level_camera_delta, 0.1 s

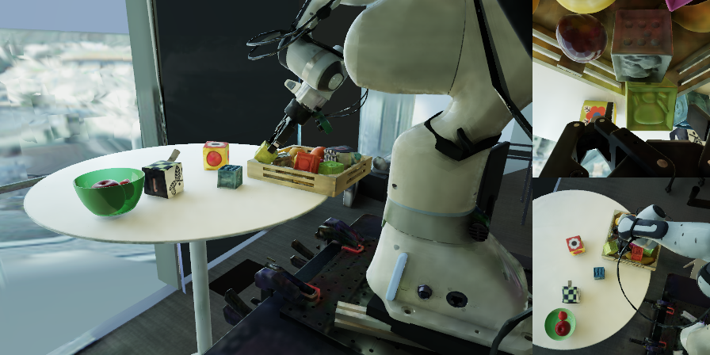R 13 231 1007, -61 79 7, -4 6 -100, 82. Camera 325, 0 31 95, 100 0 0

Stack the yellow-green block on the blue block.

R496510503500500499500
